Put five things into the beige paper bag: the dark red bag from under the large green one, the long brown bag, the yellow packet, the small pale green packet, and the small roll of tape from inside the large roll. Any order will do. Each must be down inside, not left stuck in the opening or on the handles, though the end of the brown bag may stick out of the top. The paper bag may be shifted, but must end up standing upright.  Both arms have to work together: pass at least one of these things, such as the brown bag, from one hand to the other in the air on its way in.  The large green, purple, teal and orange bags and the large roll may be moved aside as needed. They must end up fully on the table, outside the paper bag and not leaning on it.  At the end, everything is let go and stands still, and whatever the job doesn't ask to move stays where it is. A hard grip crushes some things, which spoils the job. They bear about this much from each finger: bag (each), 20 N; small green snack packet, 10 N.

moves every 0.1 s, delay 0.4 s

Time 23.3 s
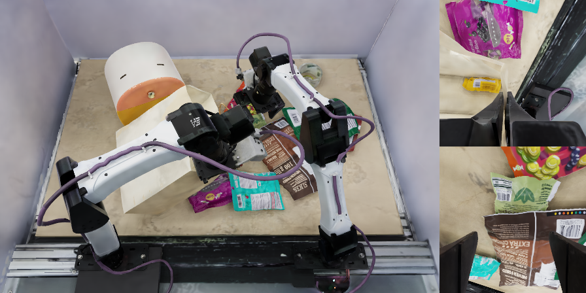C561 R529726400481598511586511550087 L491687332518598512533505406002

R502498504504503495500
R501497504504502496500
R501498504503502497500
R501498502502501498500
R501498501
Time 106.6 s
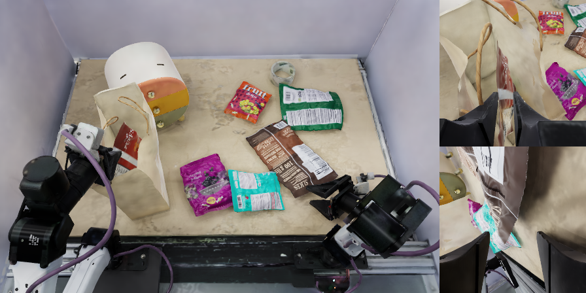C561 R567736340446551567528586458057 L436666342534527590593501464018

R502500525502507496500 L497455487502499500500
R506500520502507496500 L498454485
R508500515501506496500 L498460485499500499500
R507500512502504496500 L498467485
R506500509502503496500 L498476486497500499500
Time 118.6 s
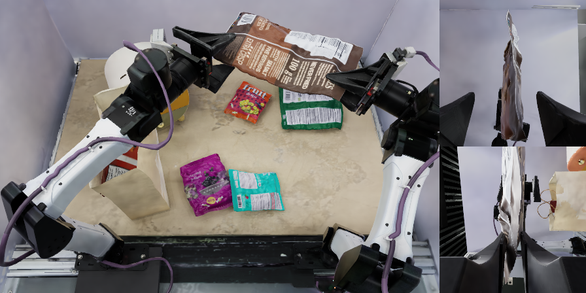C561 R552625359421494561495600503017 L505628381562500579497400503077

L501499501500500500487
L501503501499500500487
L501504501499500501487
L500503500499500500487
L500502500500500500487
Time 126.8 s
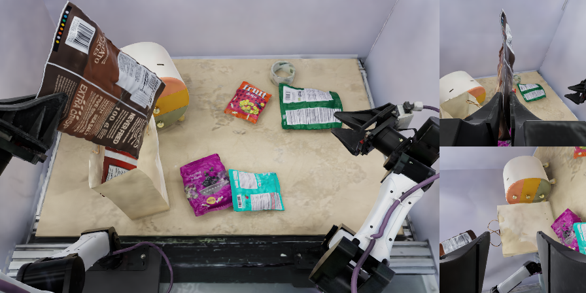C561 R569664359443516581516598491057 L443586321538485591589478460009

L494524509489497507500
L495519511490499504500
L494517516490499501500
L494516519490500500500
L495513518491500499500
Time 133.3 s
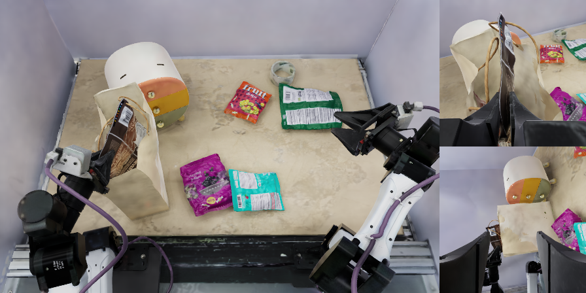C561 R569664359443516581515598491057 L435660339533499595594505468009

L499510502
L498510502
L498509501
L498509501
L498508501
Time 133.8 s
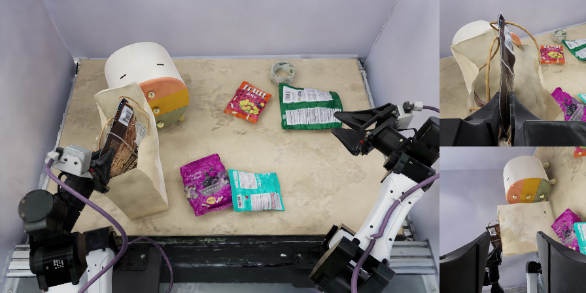C561 R569664359443516581515598491057 L435660339533498594594505467009

L499507501
L499506500
L500505500
L500504500
L501504499
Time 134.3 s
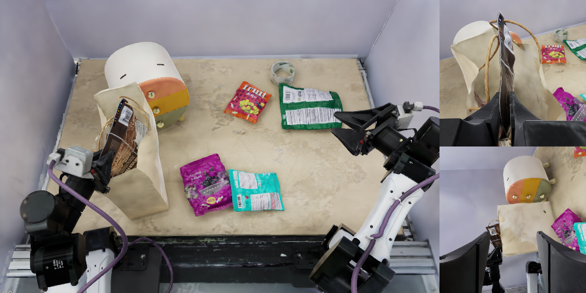C561 R569664359443516581515598491057 L435661339532498595594506468009

L502503499
L502502499
L502502499
L502501499
L502500499
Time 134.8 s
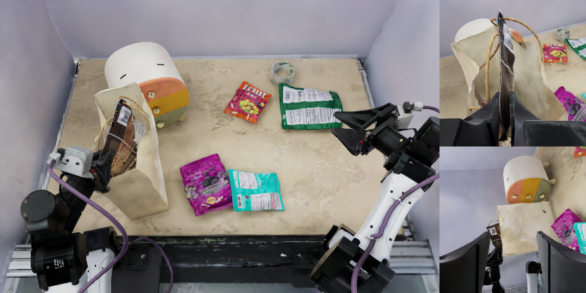C561 R569664359443516581515598491057 L434661340531499595595506469009

L502500499
hold
hold
hold
hold
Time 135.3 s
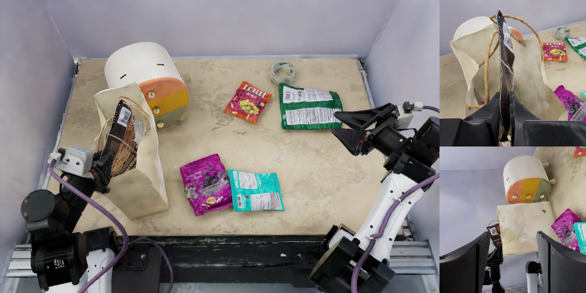C561 R569664359443516581515598491057 L434662339531500595595506469009

hold
L500498500501500500518
L500498500501500500518
L500497501501500500514
L499495501
L499495501
L498495501
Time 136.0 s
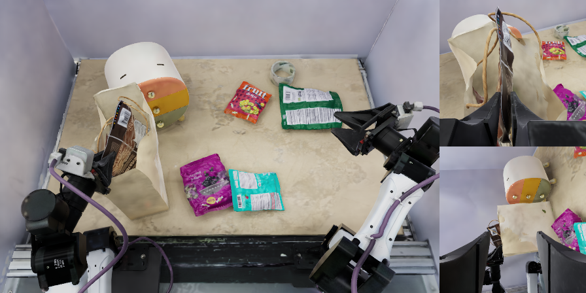C561 R569664359443516581515598491057 L435663339532501595595505468018

L499495501
L499496501
L499496501
L499495500
L499495500
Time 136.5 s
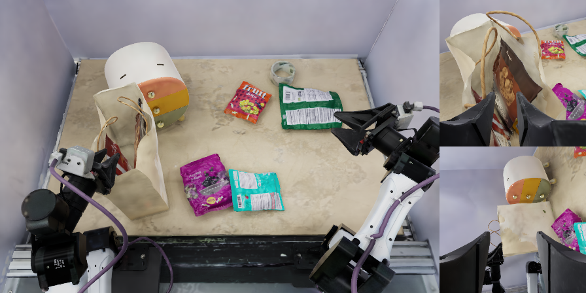C561 R569664359443516581515598491057 L435663339533501595594505467026

L501479493503499500500
L502463487504499500500
L504441480505499500500
L506432476503500499500
L504434477
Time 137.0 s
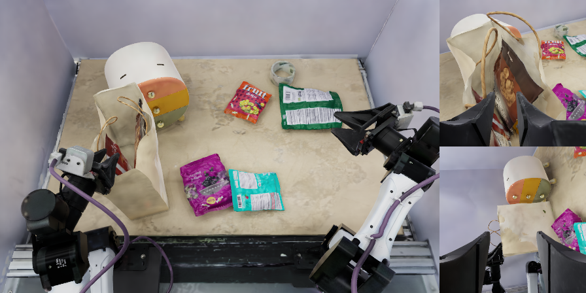C561 R569664359443516581515598491057 L435663339532501595595505468026

L503441480496499498500
L499454484494497498500
L497465487493496498500
L497481490493496498500
L497492492493496498500
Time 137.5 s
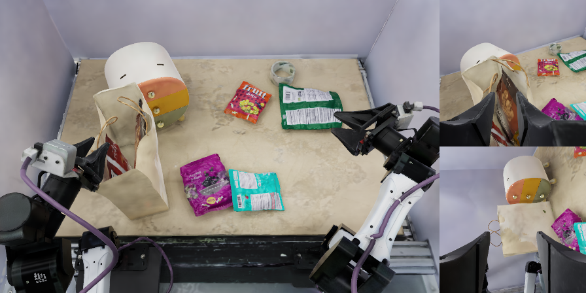C561 R569664359443516581515598491057 L437636332535492594594509466026

L497502495493497498500
L497506496494497498500
L498506497496498499500
L497506498497498499500
L498504497497498499500
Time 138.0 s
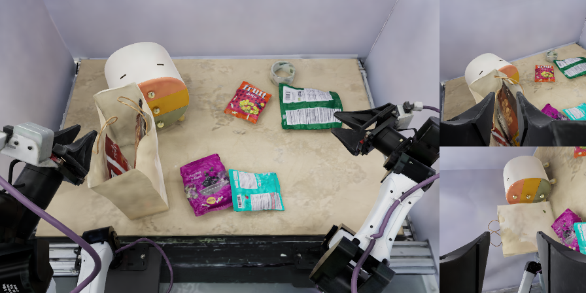C561 R569664359443516581515598491057 L438621328534493594594509467026

L497504498498498499500
L498503498
L498501498
L499500498
L500499498
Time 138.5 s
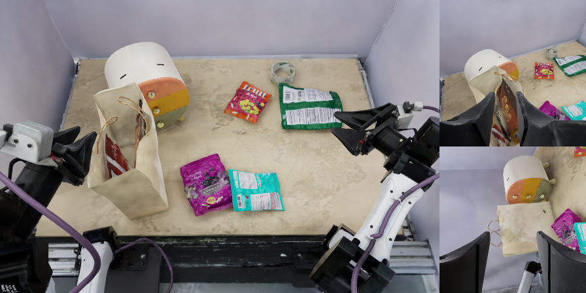C561 R569664359443516581515598491057 L438622328533496594594507468026

L501498498
L501498498
L501499499
hold
hold
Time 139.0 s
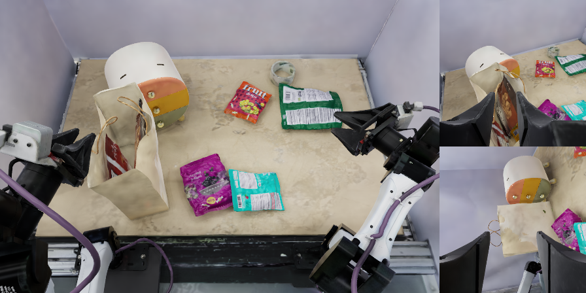C561 R569664359443516581515598491057 L437623328531498595595505470026

hold
hold
hold
hold
hold
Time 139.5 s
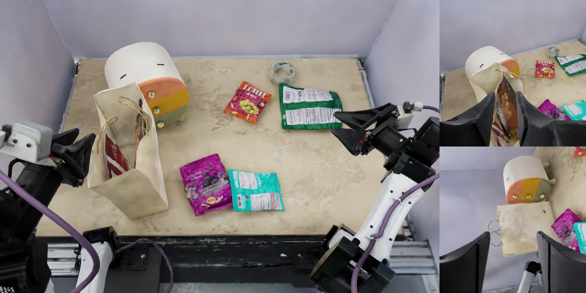C561 R569664359443516581515598491057 L437623328531497595595505469026

hold
hold
hold
hold
hold
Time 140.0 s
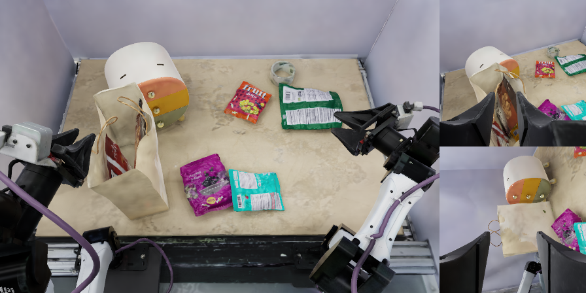C561 R569664359443516581515598491057 L437623328531497595595505469026

hold
